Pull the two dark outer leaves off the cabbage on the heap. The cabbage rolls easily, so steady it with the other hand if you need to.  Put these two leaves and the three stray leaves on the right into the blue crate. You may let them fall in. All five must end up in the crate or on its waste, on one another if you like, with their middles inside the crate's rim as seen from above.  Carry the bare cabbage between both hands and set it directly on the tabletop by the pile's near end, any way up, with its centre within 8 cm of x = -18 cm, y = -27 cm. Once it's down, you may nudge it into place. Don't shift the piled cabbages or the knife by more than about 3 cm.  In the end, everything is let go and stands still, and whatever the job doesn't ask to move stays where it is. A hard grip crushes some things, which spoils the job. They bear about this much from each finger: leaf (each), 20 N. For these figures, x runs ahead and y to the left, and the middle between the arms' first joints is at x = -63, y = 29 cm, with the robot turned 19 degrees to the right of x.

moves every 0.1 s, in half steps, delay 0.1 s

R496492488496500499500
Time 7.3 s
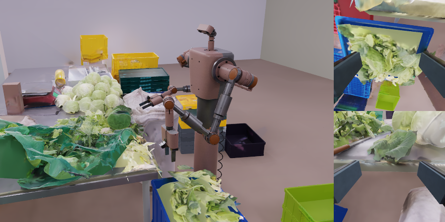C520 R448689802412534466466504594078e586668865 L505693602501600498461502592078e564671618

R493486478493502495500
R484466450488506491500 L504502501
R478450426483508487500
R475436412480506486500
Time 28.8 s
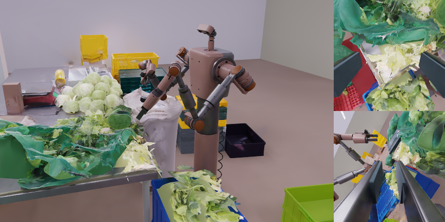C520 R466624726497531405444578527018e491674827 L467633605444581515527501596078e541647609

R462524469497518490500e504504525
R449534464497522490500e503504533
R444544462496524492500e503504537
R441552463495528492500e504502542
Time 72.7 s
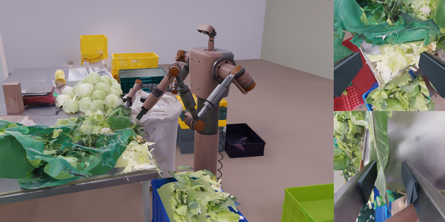C520 R417696802471556422489579561031e517675872 L467633605443581516527500596077e541647609

R500500500500500500495
R500500500500500500495
R500500500500500500495
R500500500500500500495
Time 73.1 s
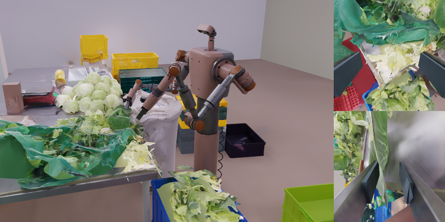C520 R417696802471556422489579561026e517675872 L467633605443581516527500596077e541647609

R500500500500500500495
R500500500500500500495
R500500500500500500495
R500500500500500500508
hold
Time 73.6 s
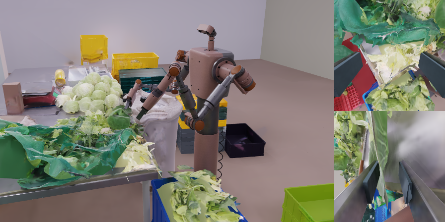C520 R417696802471556422489579561026e517675872 L467633605443581516527500596077e541647609

hold
hold
R503488499
R504474500
R508448495
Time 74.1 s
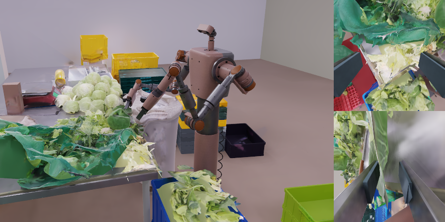C520 R417695802471556422489579561026e517674873 L467633605443581516527500596077e541647609

R513428488
R524422464497496503500
R533426444495496502500
R539430429493496502500
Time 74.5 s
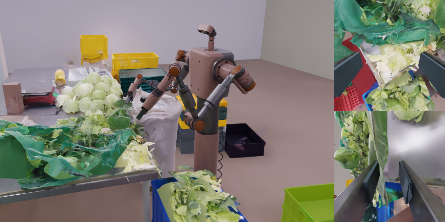C520 R421680796471554421489580559026e515674873 L467633605443581516527500596077e541647609

R542434420492494504500
R544436416493494502500
R544436416495494502500
R544434416494494504500
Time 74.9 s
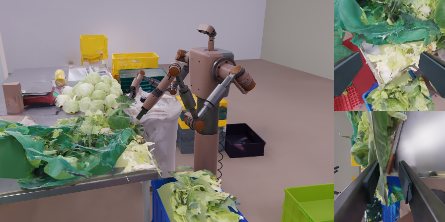C520 R430666779473550417486583554026e512676867 L467633605443581516527500596077e541647609

R546434417492494504500
R546434417492494504500
R544432416492494504500
R543432418493494502500
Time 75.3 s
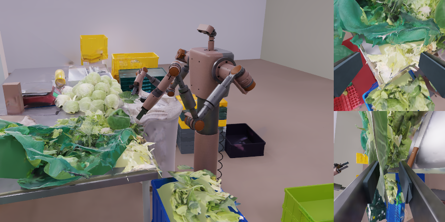C520 R439653762476545414484586549026e506677858 L467633605443581516527500596077e541647609

R544434416493494502500
R544434416492494504500
R546434417492494504500
R546432417492494504500
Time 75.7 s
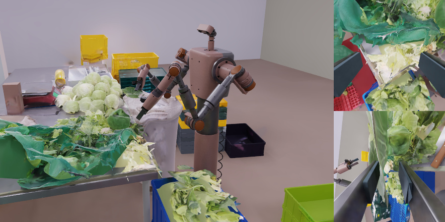C520 R448640746478540411482588544026e498676846 L467633605443581516527500596077e541647609

R546432417492494504500
R545434418493494502500
R544438422493496502500
R531454443495496502500
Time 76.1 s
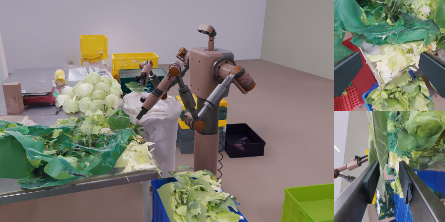C520 R456627729481535408481590539026e491674832 L467633605443581516527500596077e541647609

R520470463
R509486482
R505494493
hold
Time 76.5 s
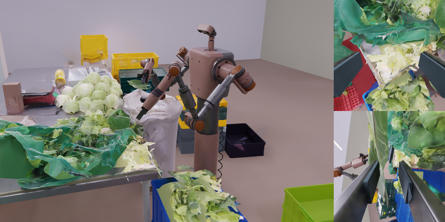C520 R459624725482534408479590538026e488672825 L467633605443581516527500596077e541647609

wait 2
R500496500499500502506
R500492500
R500494500
hold
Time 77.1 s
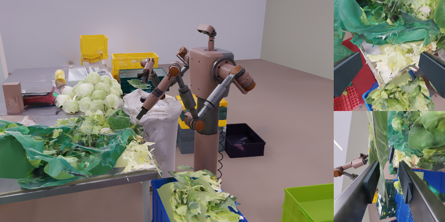C520 R459623724482534408478590537025e488672825 L467633605443581516527500596077e541647609

hold
hold
R503504492499498497500e501500498
R510512467498492495500e506504489
R523526432498486495500e512506479
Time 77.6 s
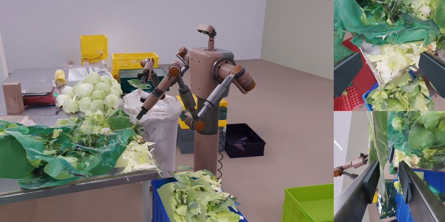C520 R460623722484534407479591537025e488672823 L467633605443581516527500596077e541647609

R539542399496482492500e520510469
R555560373496478488500e526512463
R571580353495474485500e531514456
R590600341497474486500e537514452
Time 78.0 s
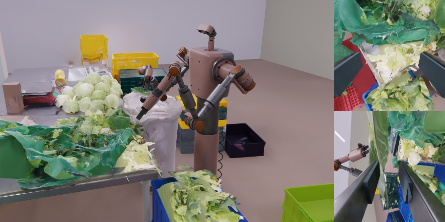C520 R469634698500530405480593530025e493674816 L467633605443581516527500596077e541647609

R608622335500478487500e543514448
R624642337502480490500e545512446
R636660350505482493500e546510449
R645672368507486498500e546508449
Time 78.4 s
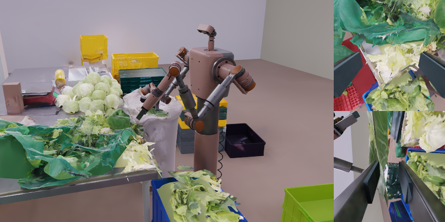C520 R492661665515530406482595527025e501676806 L467633605443581516527500596077e541647609

R645676389509490505500e546504451
R638676414509492510500e545502453
R623666437509492516500e543500458
R606650456508494518500e538498461
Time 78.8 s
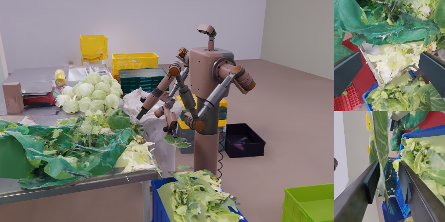C520 R519696646518536408473591530025e510677797 L467633605443581516527500596077e541647609

R585626472508496520500e533496467
R563602485506498519500e527496474
R543574492503498516500e520498482
R525544496501498509500e513498488
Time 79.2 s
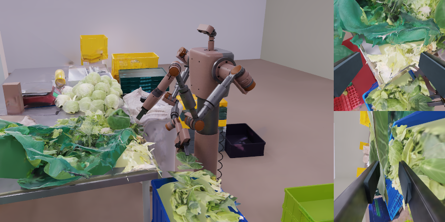C520 R532717642515541410460586533025e515677792 L467633605443581516527500596077e541647609

R510518497e507498494
R503504499
hold
hold
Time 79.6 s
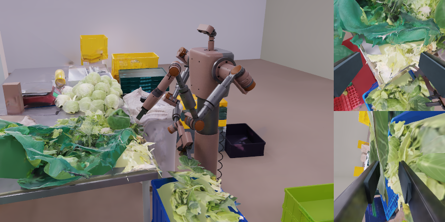C520 R534719642515542410460585533025e516677791 L467633605443581516527500596077e541647609

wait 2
R500500500500500500536
R500500500500500500536
R500500500500500500519
hold
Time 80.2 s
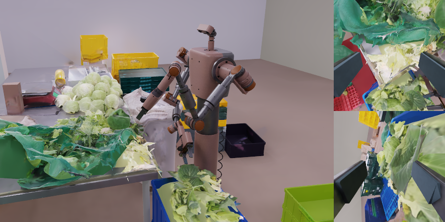C520 R534719642515542410460585533061e516677791 L467633605443581516527500596077e541647609

hold
hold
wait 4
R499490508
R496480516
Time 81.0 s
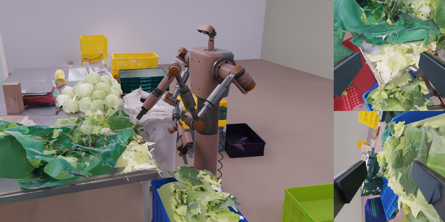C520 R533718642515541410459585532061e518678792 L467633605443581516527500596077e541647609

R490458533e537526539
R486444548501500503500e545532553
R473432556501500509495
R462428558500498517495
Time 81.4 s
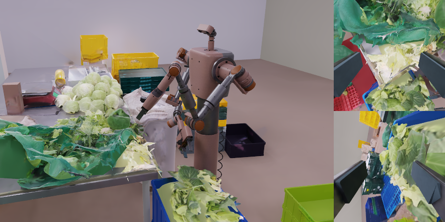C520 R532708651515543411457584533059e521681800 L467633605443581516527500596077e541647609

R451424559502496524492
R446424559502494529493
R443422558502494530491
R443424558502494530492
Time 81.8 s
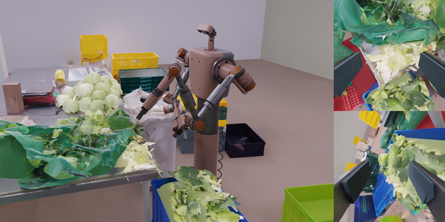C520 R522693663510546412441574532049e514682807 L467633605443581516527500596077e541647609

R444422558502494530491
R443422558502494530493
R444422558502494530491
R444422558503494531492
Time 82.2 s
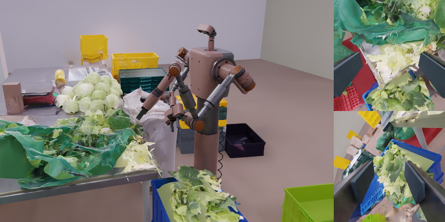C520 R511678675504549413425559530038e502678812 L467633605443581516527500596077e541647609

R444422558503494531491
R443420558502494530493
R443422558502494530491
R444422558502494529492
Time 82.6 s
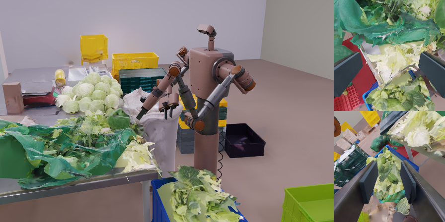C520 R500663686497552414413541528027e488671816 L467633605443581516527500596077e541647609

R444422558502494529490
R444422558503494531492
R444422558503494531491
R444420558502494530493
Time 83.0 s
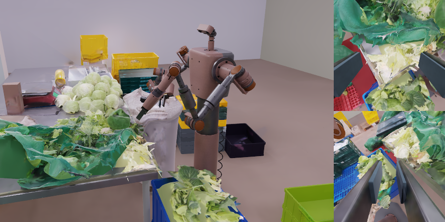C520 R489647698490552415405521524015e475662820 L467633605443581516527500596077e541647609

R445424557502494529493e463462518
R446428555503494527495e474472512
R462446539500498517500
R476464525500500513500
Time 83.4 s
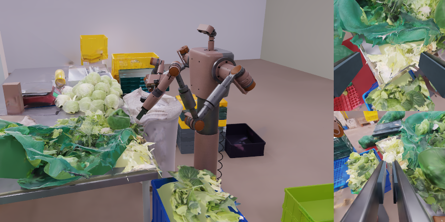C520 R479633709483551416402503521008e468655823 L467633605443581516527500596077e541647609

R490484511500500506500e505502493
R497494503e510512489
hold
hold
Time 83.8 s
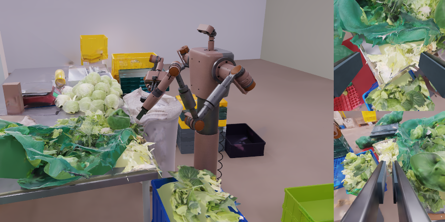C520 R477631710482551416402500521008e467654823 L467633605443581516527500596077e541647609

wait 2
R485504501503502503500e499500502
R440512506508510507500e499500504
R383524517515520512500e499500508
R334538535522528515500e500500511
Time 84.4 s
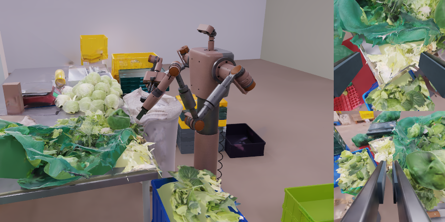C520 R466634711474554420404493526008e467654824 L467633605443581516527500596077e541647609

R298556562532534516500e500502513
R279574596542538513500e499500515
R280592630550538508500e498500516
R298604660557536502500e500500517
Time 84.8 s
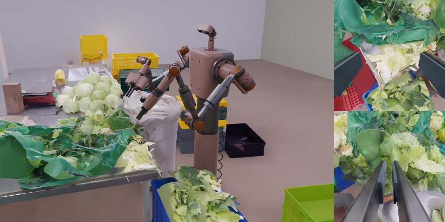C520 R422648730450569448415471543008e467654826 L467633605443581516527500596077e541647609

R328610684560534494500e500500517
R364612695560530488500e500500517
R403606694556524480500e501500515
R440592680549520476500e500500513
